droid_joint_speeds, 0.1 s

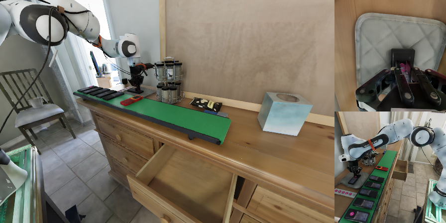R joints 5 46 18 -72 -14 116 -80, 715 220 38, -1 1 -100, -97 -24 0, 18. Camera 250 -611 335, 59 66 -47, 73 -68 -4

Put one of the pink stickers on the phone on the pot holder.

[0.00, -0.01, 0.00, -0.03, 0.01, 0.02, 0.00, 0.93]
